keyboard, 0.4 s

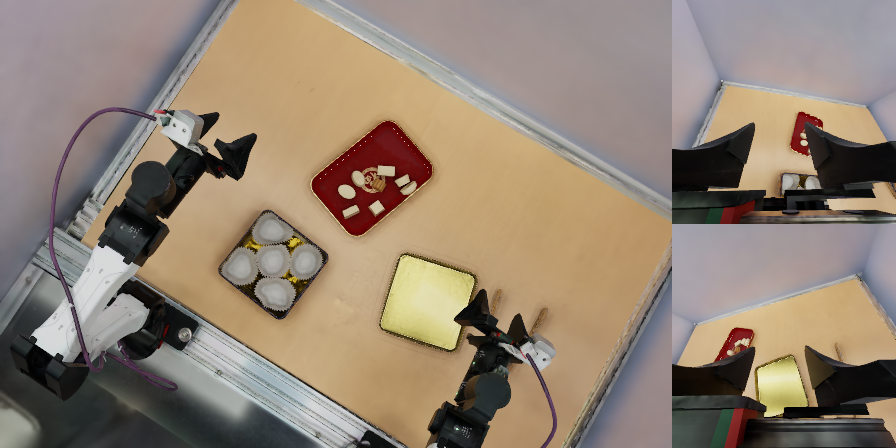R 293 1249 30, 46 20 86, 79 34 -50, 81. L -183 1147 333, 55 13 82, 82 -27 -51, 81. Camera 1485, 0 99 14, 100 0 0

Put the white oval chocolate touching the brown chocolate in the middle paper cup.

L> d32 f29 s2 k6 q3 j2 x45
